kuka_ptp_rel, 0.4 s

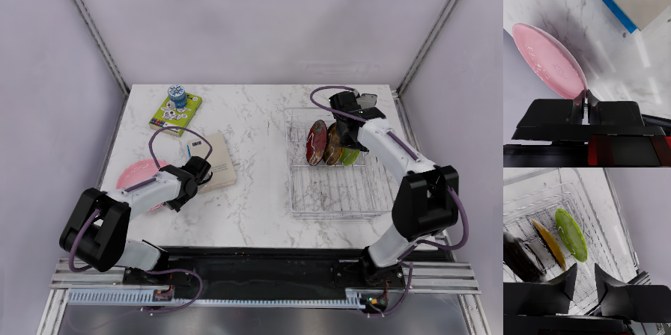R joints 15 94 77 -49 37 29, 362 -295 158, 47 -49 -74, -44 -85 28, 34. L joints -26 80 38 -42 -32 17, 214 309 52, 32 42 -85, -57 -63 -53, 5. Camera -172 16 928, 51 2 -86, 1 -100 -2

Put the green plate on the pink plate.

R: PTP_REL {A1 -1.85, A2 1.64, A3 -1.50, A4 4.40, A5 -0.75, A6 -2.43}
R: GRIP(29.3)
L: PTP_REL {A1 0.67, A2 1.93, A3 -1.81, A4 3.94, A5 -0.39, A6 0.77}
L: GRIP(20.1)
